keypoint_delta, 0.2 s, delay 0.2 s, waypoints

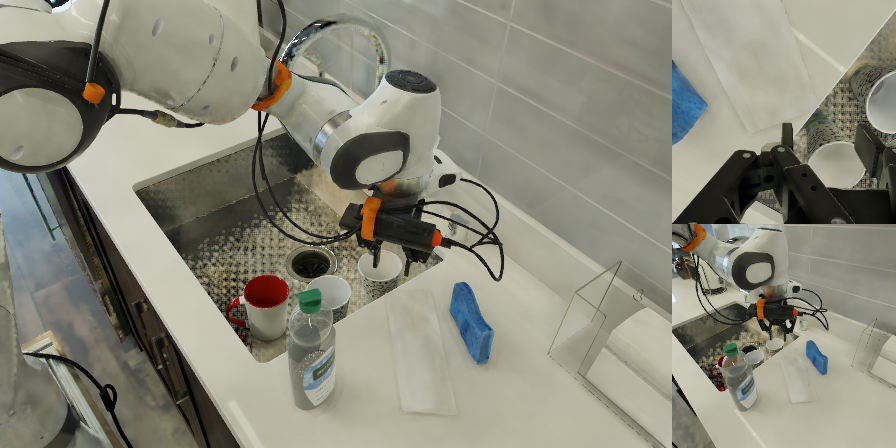R 95 717 666, 0 100 0, -94 0 34, 51. Camera 798, 0 68 73, 100 0 0

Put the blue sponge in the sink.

R547461471499501520500501481
